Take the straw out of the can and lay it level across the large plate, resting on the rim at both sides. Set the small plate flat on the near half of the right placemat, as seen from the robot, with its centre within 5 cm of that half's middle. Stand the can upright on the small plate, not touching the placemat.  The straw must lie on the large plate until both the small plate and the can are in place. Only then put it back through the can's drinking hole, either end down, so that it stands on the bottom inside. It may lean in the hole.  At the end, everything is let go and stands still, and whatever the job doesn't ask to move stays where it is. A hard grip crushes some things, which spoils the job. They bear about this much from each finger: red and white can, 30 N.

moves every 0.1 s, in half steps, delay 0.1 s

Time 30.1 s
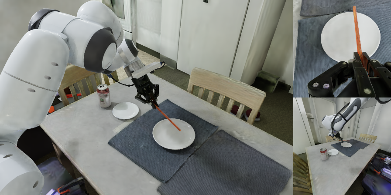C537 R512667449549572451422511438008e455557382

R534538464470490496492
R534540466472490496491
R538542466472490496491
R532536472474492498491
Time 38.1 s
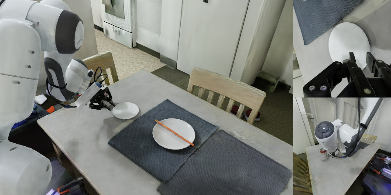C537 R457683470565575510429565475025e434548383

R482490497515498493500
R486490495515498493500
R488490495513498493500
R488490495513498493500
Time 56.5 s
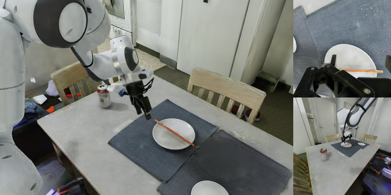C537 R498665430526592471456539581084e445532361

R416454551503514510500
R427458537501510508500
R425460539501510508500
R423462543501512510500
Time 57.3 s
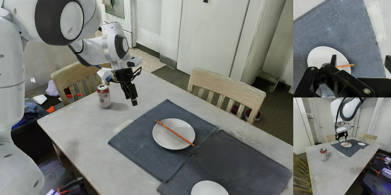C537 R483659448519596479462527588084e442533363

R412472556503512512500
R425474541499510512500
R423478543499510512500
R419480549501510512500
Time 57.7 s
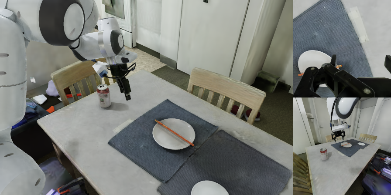C537 R476657457516597484465521591084e442534365

R412480558503512512500
R421482543501508510500
R421484547501508512500
R418488551503510512500
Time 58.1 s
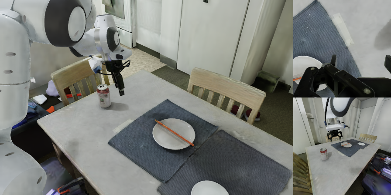C537 R468657465512598488468516594084e441536369

R412490560505510514500
R423492549503508512500
R420496553505508512500
R420500557507508513500
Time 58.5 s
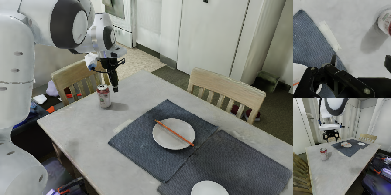C537 R461657474509599491472511595084e441539372

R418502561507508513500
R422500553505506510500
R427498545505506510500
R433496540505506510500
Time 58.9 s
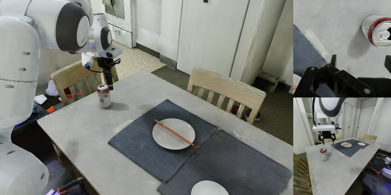C537 R454660482506600496476506597084e441542377

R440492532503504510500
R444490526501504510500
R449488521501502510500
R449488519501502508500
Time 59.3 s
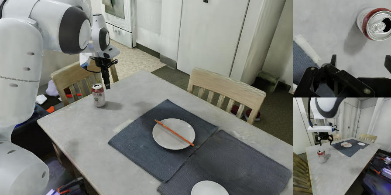C537 R450661487504600499478502598084e440545379

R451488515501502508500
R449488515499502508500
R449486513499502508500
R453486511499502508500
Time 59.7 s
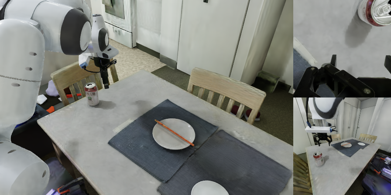C537 R448662490503600500479500598084e440546381

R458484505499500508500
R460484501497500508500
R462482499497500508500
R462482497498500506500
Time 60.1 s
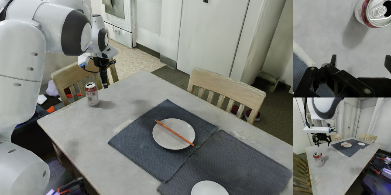C537 R448663491503600501480500598084e440547381

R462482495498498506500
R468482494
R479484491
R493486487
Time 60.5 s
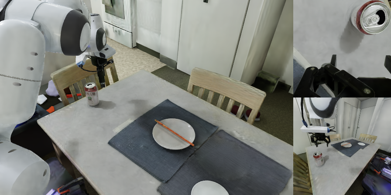C537 R443662492500600502480499598084e439547382

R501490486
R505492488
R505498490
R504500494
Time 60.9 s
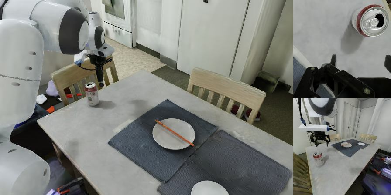C537 R442660491500600500480500598084e438547381

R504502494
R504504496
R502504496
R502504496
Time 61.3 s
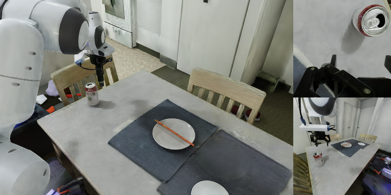C537 R443660491500600500479500598084e438546381

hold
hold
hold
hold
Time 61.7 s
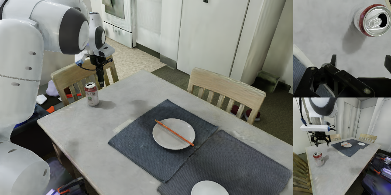C537 R443661490500600499479501598084e438546381

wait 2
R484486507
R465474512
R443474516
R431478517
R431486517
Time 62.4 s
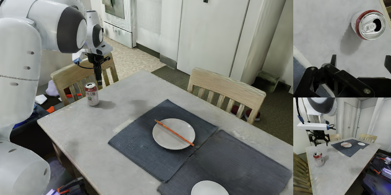C537 R439658492500600501478499598084e437545381

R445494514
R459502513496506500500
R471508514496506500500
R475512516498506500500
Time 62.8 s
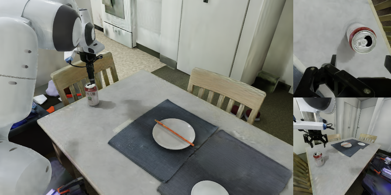C537 R431657493500600501477499597084e434545381

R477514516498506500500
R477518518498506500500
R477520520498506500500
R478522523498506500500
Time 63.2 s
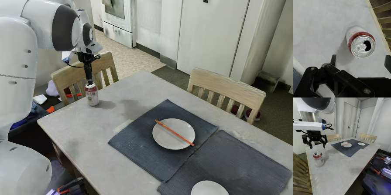C537 R428658492500600500477499597084e433545381

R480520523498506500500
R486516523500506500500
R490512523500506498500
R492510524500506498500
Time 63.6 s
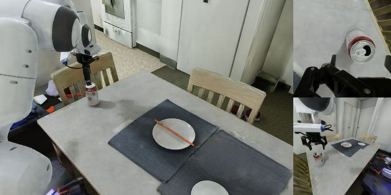C537 R426659492499600500477500597084e433546382

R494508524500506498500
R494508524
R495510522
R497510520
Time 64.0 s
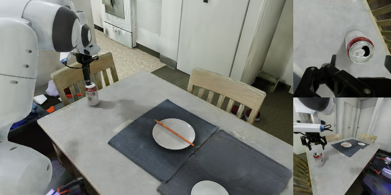C537 R426659493499600500478500598084e433547383

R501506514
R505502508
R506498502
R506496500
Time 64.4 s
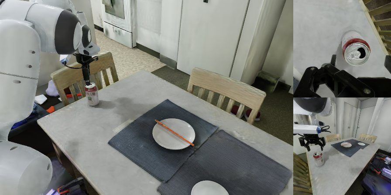C537 R425661495499600500480500598084e433549385

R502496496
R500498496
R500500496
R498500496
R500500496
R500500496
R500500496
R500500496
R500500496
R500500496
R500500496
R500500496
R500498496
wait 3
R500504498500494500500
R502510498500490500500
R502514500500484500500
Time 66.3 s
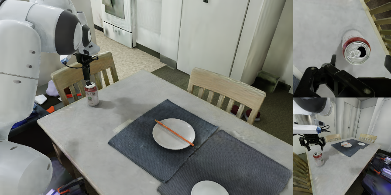C537 R425661495500600499479501598084e433549385

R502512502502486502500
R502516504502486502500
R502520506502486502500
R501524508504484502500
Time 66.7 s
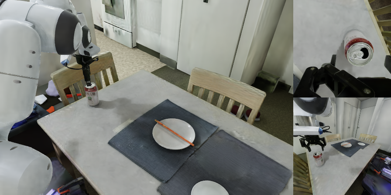C537 R425662494501600498475502597084e433549385

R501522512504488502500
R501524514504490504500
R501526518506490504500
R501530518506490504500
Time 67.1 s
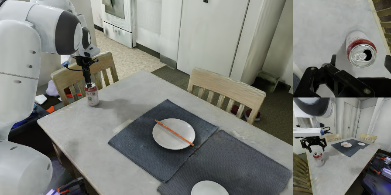C537 R426664493502600497471503596084e433549385

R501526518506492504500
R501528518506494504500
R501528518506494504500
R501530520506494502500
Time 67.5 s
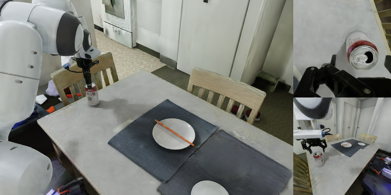C537 R426666493501600497470503595084e433550386

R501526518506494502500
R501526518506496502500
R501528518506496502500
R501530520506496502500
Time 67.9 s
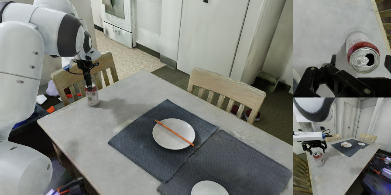C537 R426668493501600497470503595084e433551386

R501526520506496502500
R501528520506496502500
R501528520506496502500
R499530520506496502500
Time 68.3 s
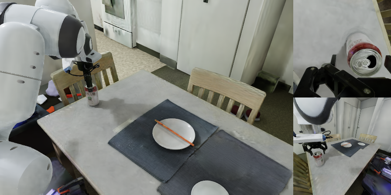C537 R426671493501600497469503595084e433552387

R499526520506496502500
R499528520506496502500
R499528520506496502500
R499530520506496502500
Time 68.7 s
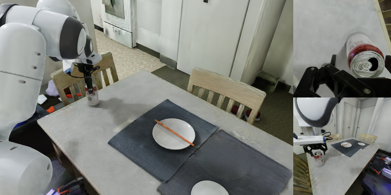C537 R426673493501600497469503595084e434553388

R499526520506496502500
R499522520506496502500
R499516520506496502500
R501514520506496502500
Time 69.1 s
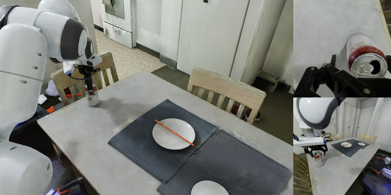C537 R426675493501600498469502595084e434554388

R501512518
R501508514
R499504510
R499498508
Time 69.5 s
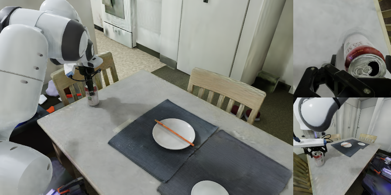C537 R426677494500600500468500595084e434555389

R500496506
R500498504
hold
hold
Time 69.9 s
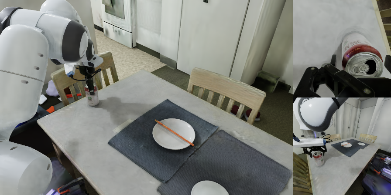C537 R426676496500600500468499595084e434556389

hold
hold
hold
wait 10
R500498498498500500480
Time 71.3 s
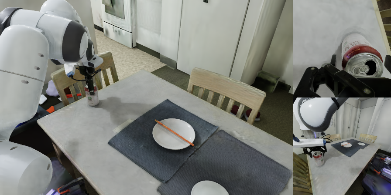C537 R426677496500600500467500595084e434556389

R498498498500500500480
R498498500500500500482
R498498500500500500492
hold
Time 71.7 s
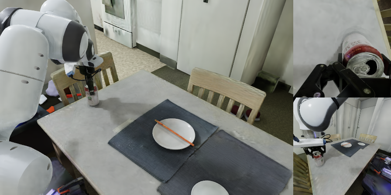C537 R426676495500600500467500595065e434556389

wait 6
R500478500
R500454500
R500428498
R496410496
R494428494
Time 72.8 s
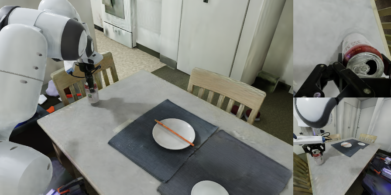C537 R426671496501600500468500595065e434554388

R495456492
R495482492
R495500490
R495504492
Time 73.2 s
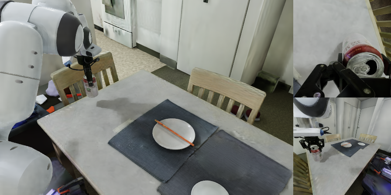C537 R426663496502600500468500595065e433551386

R495504492
R497504492
R498502494
R498500494
